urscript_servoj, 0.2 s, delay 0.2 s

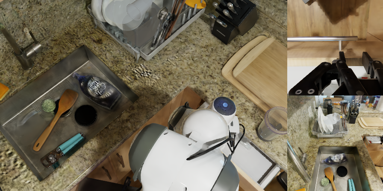R joints -15 10 -7 -149 3 159 10, 401 -165 134, 0 0 -100, 59 80 0, 36. Camera -13 4 1319, 43 9 -90, 19 -98 0
servoj([-0.2556, 0.1669, -0.1230, -2.6084, 0.0553, 2.7720, 0.1820])
rq_move(152)

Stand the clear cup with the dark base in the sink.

servoj([-0.3057, -0.0918, -0.1780, -2.5022, -0.0223, 2.4151, 0.1422])
rq_move(151)
